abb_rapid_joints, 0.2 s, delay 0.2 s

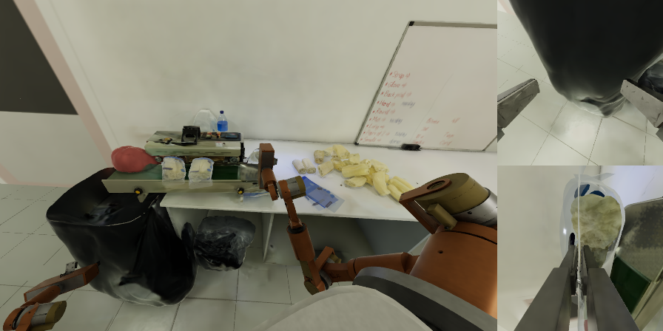R joints 127 -103 -88 -120 -42 73 110, 642 -334 323, 92 -37 -16, -15 6 -99, 2. L joints 72 97 -94 -82 9 44 -16, 667 468 -84, 76 0 -65, 0 -100 0, 84. Base. Head -23 34. Camera 109 -23 691, 74 -35 -57, -40 -92 3
T_ROB_R: MoveAbsJ [126.8,-103.2,-88.4,-119.6,-42.5,73.5,110.4], vmax, fine, tool0;
T_ROB_R: g_MoveTo 2.4;
T_ROB_L: MoveAbsJ [71.7,97.3,-94.3,-82.1,9.3,44.0,-16.4], vmax, fine, tool0;
T_ROB_L: g_MoveTo 84.0;
Set_base [0.0,0.0,0.0];
Set_head [-23.3,34.4];

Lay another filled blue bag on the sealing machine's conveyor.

T_ROB_R: MoveAbsJ [133.8,-107.9,-101.7,-101.5,-61.8,73.9,129.4], vmax, fine, tool0;
T_ROB_R: g_MoveTo 0.0;
Set_base [0.0,0.0,-0.1];
